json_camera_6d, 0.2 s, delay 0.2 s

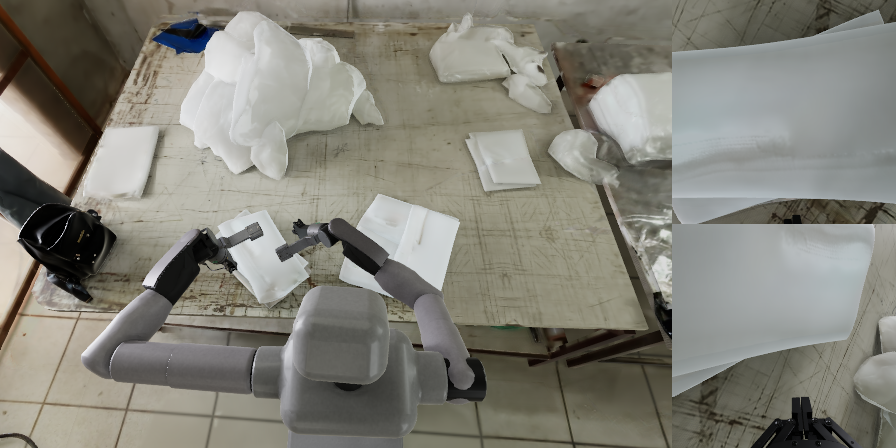R -144 26 1290, -51 -1 86, -41 -88 -26, 0. L -345 133 1238, 7 29 95, 52 81 -28, 0. Camera 1253, -1 -49 -87
{"right": {"position": [-0.144, 0.026, 1.290], "rotation": [-0.755, 0.481, -0.446, -0.408, -0.877, -0.255], "gripper": 0.000}, "left": {"position": [-0.345, 0.133, 1.238], "rotation": [0.853, -0.512, 0.099, 0.518, 0.807, -0.283], "gripper": 0.000}}

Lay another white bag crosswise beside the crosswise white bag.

{"right": {"position": [-0.157, 0.029, 1.301], "rotation": [-0.757, 0.481, -0.442, -0.412, -0.877, -0.249], "gripper": 0.000}, "left": {"position": [-0.360, 0.143, 1.244], "rotation": [0.845, -0.521, 0.124, 0.534, 0.799, -0.277], "gripper": 0.000}}
